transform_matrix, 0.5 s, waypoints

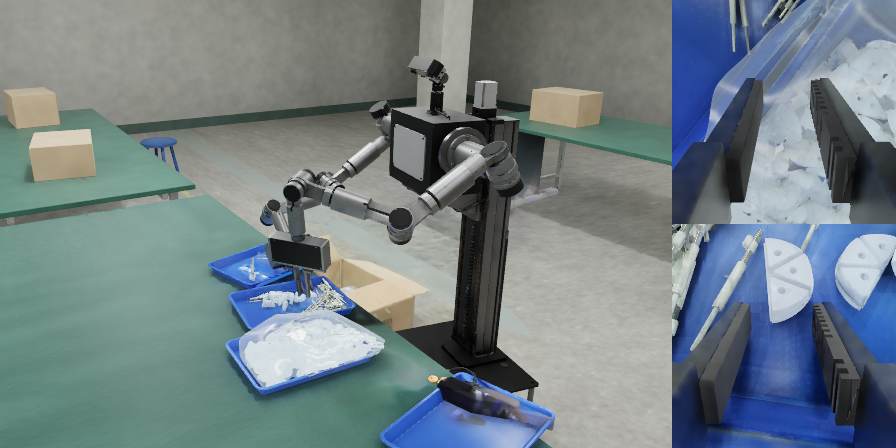R 440 19 18, -14 72 -67, 98 21 2, 26. L 516 243 118, -11 -12 -99, -72 70 -1, 20. Camera 942 1677 864, -32 -88 -34, -94 34 0
right matrix: -0.160 0.976 -0.145 0.440 0.654 0.215 0.725 0.019 0.739 0.021 -0.673 0.018; gripper: 0.026
left matrix: -0.690 -0.715 -0.109 0.516 -0.705 0.699 -0.123 0.243 0.164 -0.008 -0.986 0.118; gripper: 0.020

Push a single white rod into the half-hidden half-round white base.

right matrix: -0.201 0.948 -0.246 0.442 0.601 0.318 0.733 0.039 0.773 0.000 -0.634 0.018
left matrix: -0.690 -0.716 -0.108 0.516 -0.705 0.698 -0.123 0.243 0.164 -0.009 -0.986 0.118
